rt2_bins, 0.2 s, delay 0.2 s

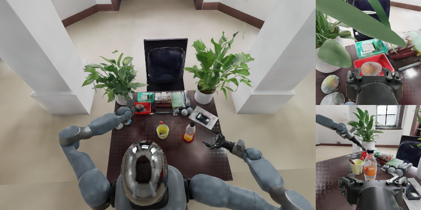R 357 -367 202, 61 72 -34, 76 -65 0, 102. L 679 96 104, 63 -25 -73, -36 -93 1, 69. Camera -92 -40 1299, 55 -1 -84, -5 -100 -2

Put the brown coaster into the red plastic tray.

0 128 128 128 128 128 128 0 133 124 112 132 146 147 123
